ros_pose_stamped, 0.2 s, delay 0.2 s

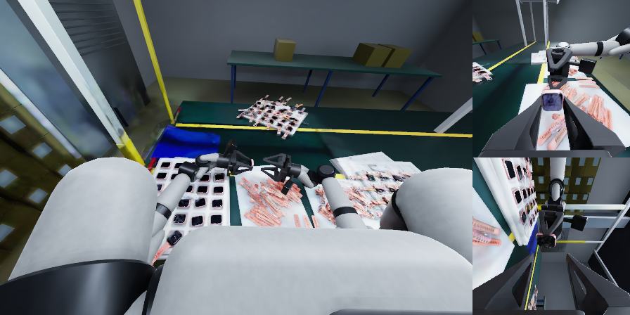R 471 -72 146, 22 98 0, 0 0 100, 57. L 476 -12 140, 0 -99 -14, -100 0 1, 36. Base. Camera 60 56 599, 70 -2 -71, 1 -100 4
right_pose: {position: {x: 0.4706, y: -0.0724, z: 0.1462}, orientation: {x: 0.078, y: 0.701, z: 0.704, w: 0.078}}
right_gripper: {position: 0.0567}
left_pose: {position: {x: 0.4757, y: -0.0125, z: 0.1395}, orientation: {x: 0.536, y: -0.531, z: 0.462, w: 0.466}}
left_gripper: {position: 0.0357}
base: {forward: 0.0000, left: 0.0000, turn_left: 0.000}

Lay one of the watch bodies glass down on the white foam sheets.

right_pose: {position: {x: 0.4691, y: -0.0693, z: 0.1424}, orientation: {x: 0.079, y: 0.706, z: 0.700, w: 0.075}}
right_gripper: {position: 0.0578}
left_pose: {position: {x: 0.4737, y: -0.0174, z: 0.1418}, orientation: {x: 0.505, y: -0.507, z: 0.493, w: 0.495}}
left_gripper: {position: 0.0254}
